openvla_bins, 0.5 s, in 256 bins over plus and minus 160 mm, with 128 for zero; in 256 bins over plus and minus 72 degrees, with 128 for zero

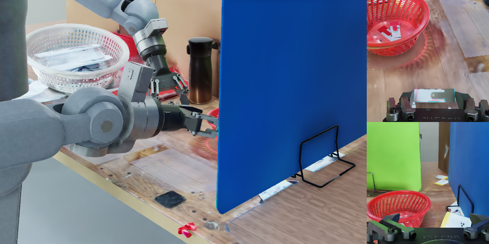R 74 -6 935, 73 1 68, 65 29 -70, 103. L -18 -13 1216, 33 92 -22, -87 21 -44, 64. Camera 483, -1 -93 -38

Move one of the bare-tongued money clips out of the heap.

128 128 128 128 128 128 255 126 152 122 122 129 126 149
